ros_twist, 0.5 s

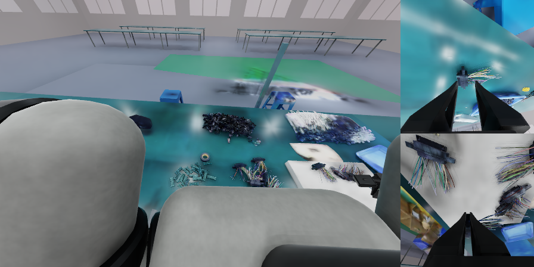R 208 -677 142, -6 -17 -98, 95 -30 0, 7. L 168 630 72, 12 23 -97, -31 93 18, 35. Base. Camera 61 62 650, 69 0 -73, 2 -100 1

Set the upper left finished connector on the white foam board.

right_twist: {linear: {x: 0.005, y: -0.004, z: -0.027}, angular: {x: -0.01, y: 0.01, z: -0.02}}
right_gripper: {position: 0.000}
left_twist: {linear: {x: -0.005, y: 0.011, z: -0.014}, angular: {x: 0.00, y: 0.01, z: 0.02}}
left_gripper: {position: 0.036}
cmd_vel: {linear: {x: 0.000, y: 0.000}, angular: {z: 0.000}}
